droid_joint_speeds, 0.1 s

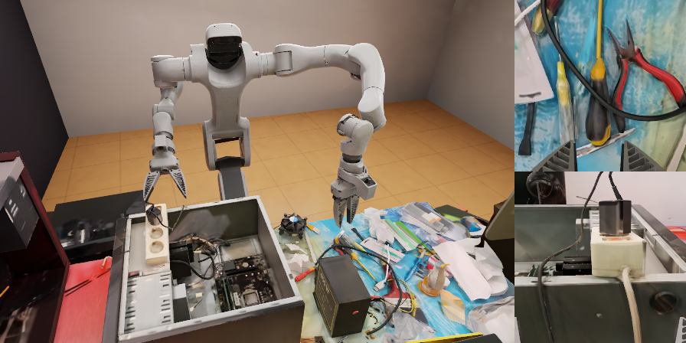R joints -144 4 9 -167 5 -23 6, 216 -263 184, 94 -1 -35, -1 -100 0, 119. L joints -43 58 128 -89 -169 43 61, 377 314 113, 7 2 -100, 29 -96 0, 36. Base. Camera 1148 -144 896, -81 17 -56, 20 98 0

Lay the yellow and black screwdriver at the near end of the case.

[0.00, 0.00, 0.00, 0.00, 0.00, 0.00, 0.00, 0.01, -0.15, -0.11, 0.40, 0.02, -0.05, -0.03, -0.19, 0.69, 0.000, 0.000, 0.00]
